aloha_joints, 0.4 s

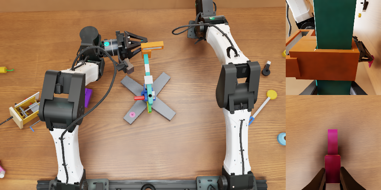R joints 5 147 126 -41 7 13, 610 -211 44, 50 -7 -87, -13 -99 0, 17. L joints -8 130 75 54 74 91, 474 21 183, 14 -99 1, 1 -1 -100, 30. Camera 21 36 913, 34 -1 -94, -2 -100 0
[-0.131, 2.262, 1.316, 0.941, 1.295, 1.589, 0.31, 0.096, 2.571, 2.197, -0.717, 0.116, 0.232, 0.18]

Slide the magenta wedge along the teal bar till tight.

[-0.145, 2.216, 1.228, 0.978, 1.307, 1.588, 0.00, 0.096, 2.571, 2.197, -0.717, 0.116, 0.232, 0.00]
